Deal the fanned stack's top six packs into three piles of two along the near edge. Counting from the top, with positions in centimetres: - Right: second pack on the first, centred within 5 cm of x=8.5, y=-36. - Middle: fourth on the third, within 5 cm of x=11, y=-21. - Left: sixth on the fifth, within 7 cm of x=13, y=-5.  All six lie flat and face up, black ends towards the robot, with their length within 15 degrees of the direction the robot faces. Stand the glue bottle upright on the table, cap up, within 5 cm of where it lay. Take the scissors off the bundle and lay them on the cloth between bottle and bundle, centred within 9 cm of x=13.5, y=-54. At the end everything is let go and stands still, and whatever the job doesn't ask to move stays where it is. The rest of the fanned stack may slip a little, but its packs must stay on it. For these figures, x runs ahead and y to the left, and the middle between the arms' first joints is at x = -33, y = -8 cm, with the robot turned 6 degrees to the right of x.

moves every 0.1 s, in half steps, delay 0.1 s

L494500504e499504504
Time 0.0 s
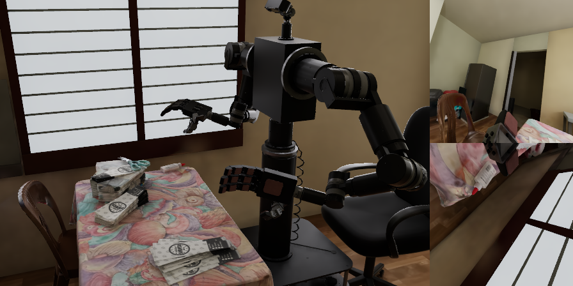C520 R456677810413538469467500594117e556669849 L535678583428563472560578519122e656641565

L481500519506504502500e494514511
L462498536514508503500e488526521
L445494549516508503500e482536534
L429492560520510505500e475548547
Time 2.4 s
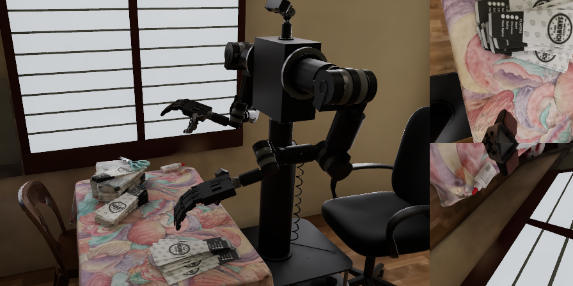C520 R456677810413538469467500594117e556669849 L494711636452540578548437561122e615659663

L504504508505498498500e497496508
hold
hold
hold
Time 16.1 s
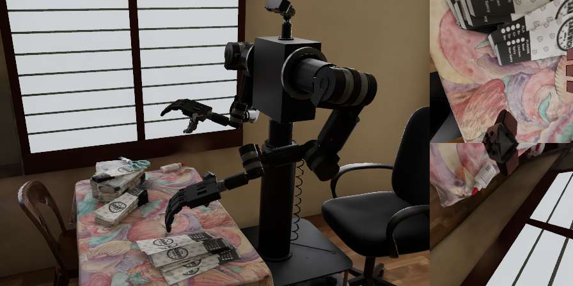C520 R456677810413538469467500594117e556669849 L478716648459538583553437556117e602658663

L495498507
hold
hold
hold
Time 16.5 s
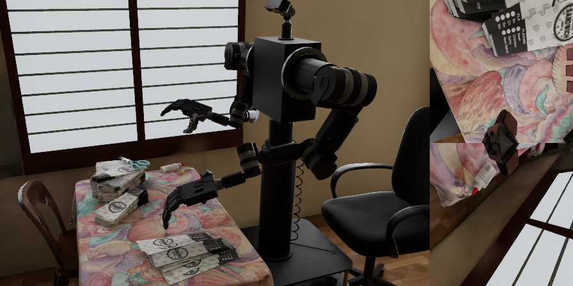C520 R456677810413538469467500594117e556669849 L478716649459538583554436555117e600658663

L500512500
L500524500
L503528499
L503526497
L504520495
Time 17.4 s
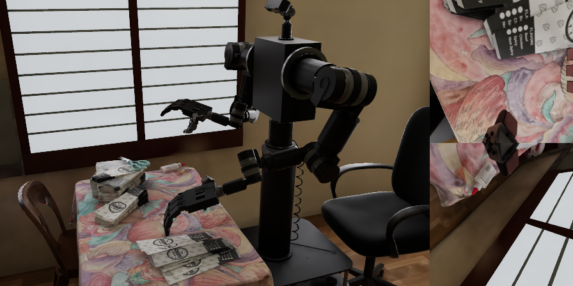C520 R456677810413538469467500594117e556669849 L479723647458538583553436556117e602660659

L510498491e514508490
L511496487500498500500e517508487
L512498485
L506498494500498500500
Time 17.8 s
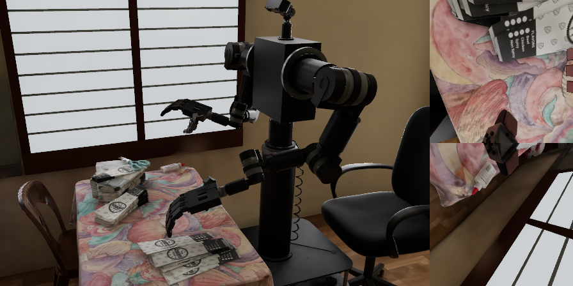C520 R456677810413538469467500594117e556669849 L482722644457538582552436557117e604661658

L505500493
L507500492
L508500490500498500500
L507500492
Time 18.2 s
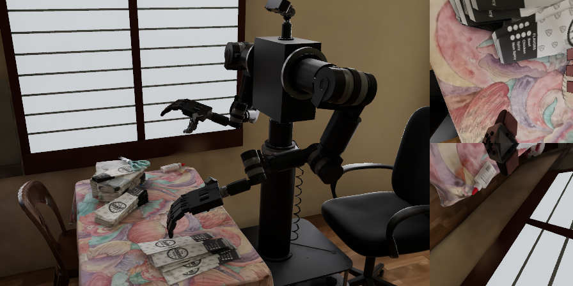C520 R456677810413538469467500594117e556669849 L483722642456538581551436557117e605661658

L505502491
L505502491500498500500
L506500494
L506500496
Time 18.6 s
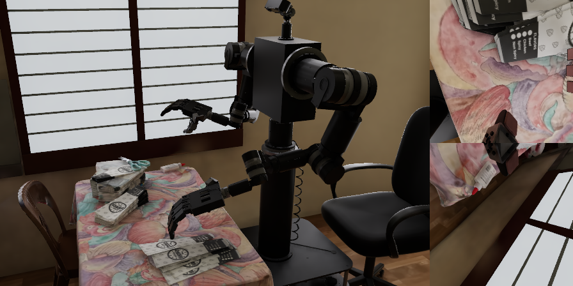C520 R456677810413538469467500594117e556669849 L484722641455537581550436558117e606661658

L504500495
L504500495
L503500497500498500500
L503502497
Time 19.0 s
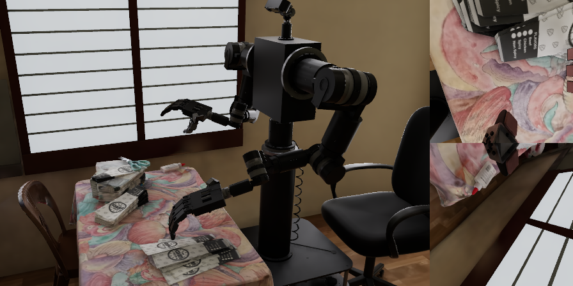C520 R456677810413538469467500594117e556669849 L485721640454537581550436558117e607662658

L503502497
L504500495
L503500497
L503500497
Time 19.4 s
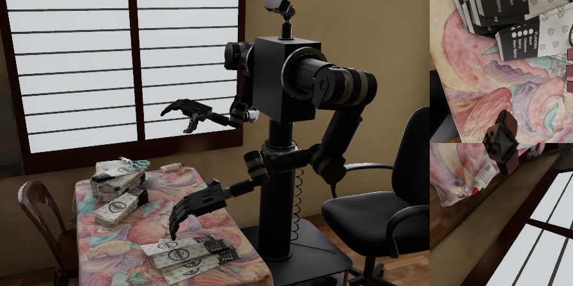C520 R456677810413538469467500594117e556669849 L485722639454537581550436558117e608662658

L504500495500498500500
L504502495
L503502497
L503500497
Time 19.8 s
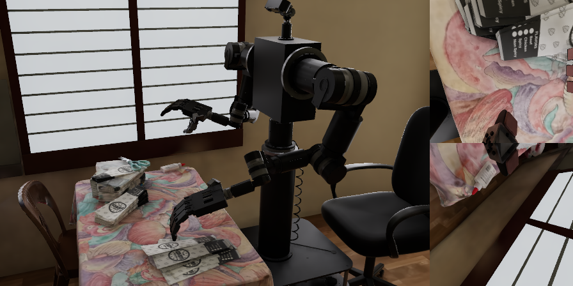C520 R456677810413538469467500594117e556669849 L486722638453537580549436559117e608662658

hold
hold
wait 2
L500498500
L497494501
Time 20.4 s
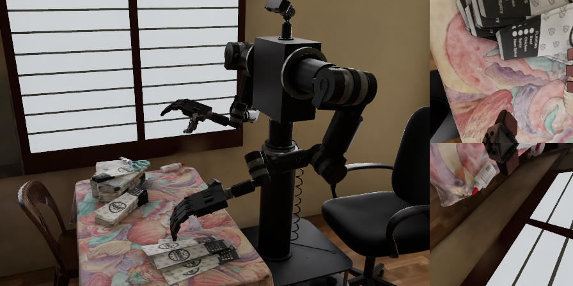C520 R456677810413538469467500594117e556669849 L486721638453537580549436559117e608662658

L495496507497498501500
L494500511
L496504511499498502500
L495504509
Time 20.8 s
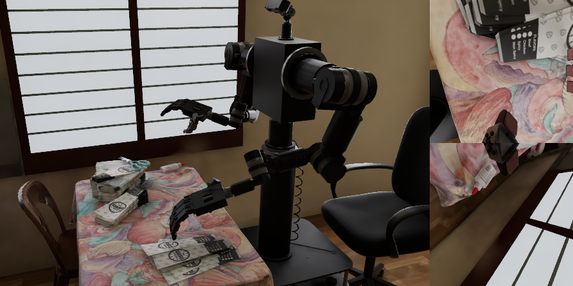C520 R456677810413538469467500594117e556669849 L485721639452538579549437560117e608661660

L497504509499496502500
L497502508
L497502508
L496500505498498499500
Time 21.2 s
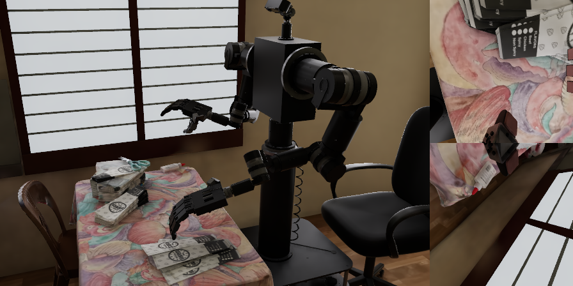C520 R456677810413538469467500594117e556669849 L484722641450538578549438561117e608660661

L496500505
L497502508499498502500
L498502506
L499502504
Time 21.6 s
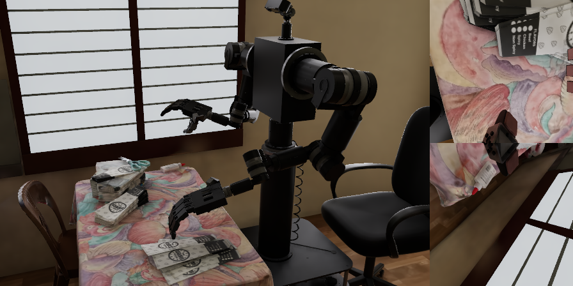C520 R456677810413538469467500594117e556669849 L484722642448538577548439563117e608659663

L497500503
L496500505499498502500
L499500504
L500502506e495492513
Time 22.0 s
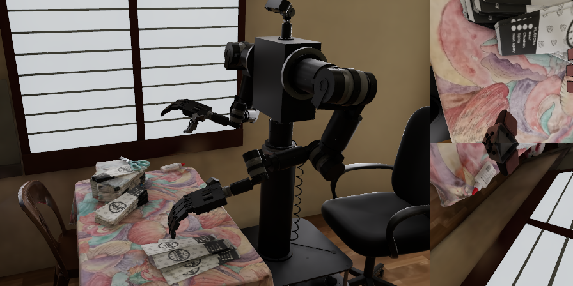C520 R456677810413538469467500594117e556669849 L483723643447538576548439563117e608659664

L498502506500498500500e495492515
L496498505
L497500503497498501500
L497500503
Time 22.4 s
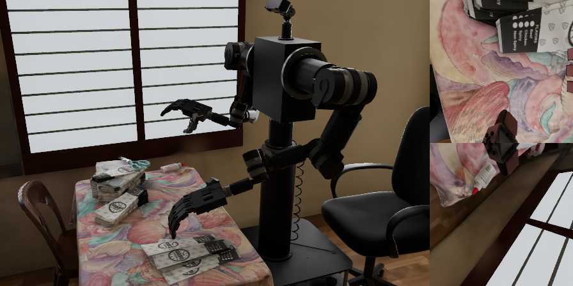C520 R456677810413538469467500594117e556669849 L483723644446538575547440564117e607658665

L501500504
hold
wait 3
L496502505
L494502511
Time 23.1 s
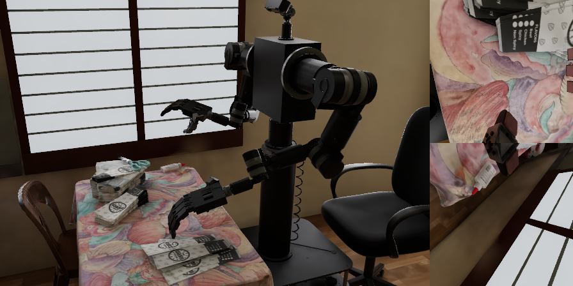C520 R456677810413538469467500594117e556669849 L483723644446539575547440565117e608658665

L495506509
L499510504
L506506489
L512500479500496500500
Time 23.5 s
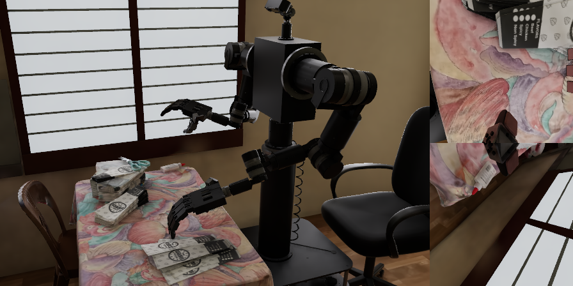C520 R456677810413538469467500594117e556669849 L482724645446538575547440565117e608658665

L513500481
L514500484
L516498478
L517498476
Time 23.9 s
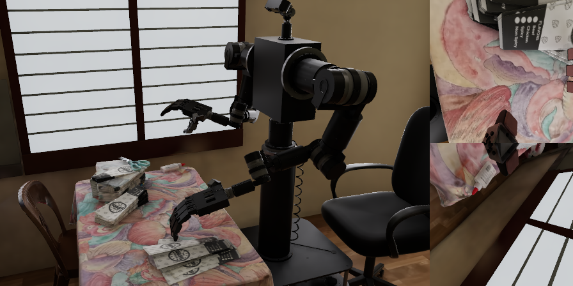C520 R456677810413538469467500594117e556669849 L485724641445538574546440566117e610659664

L512498485
L509498486
L513498481
L514496477
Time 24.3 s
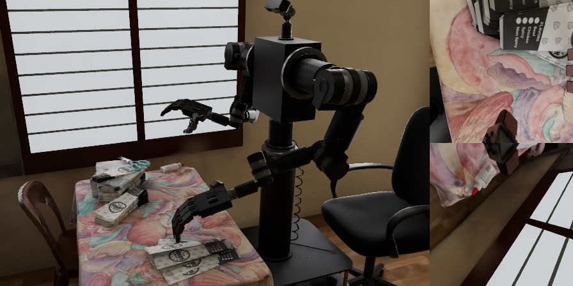C520 R456677810413538469467500594117e556669849 L488723637445538574546440566117e612660662

L515494475501502498500
L514492477
L514492479
L512494483502502501500
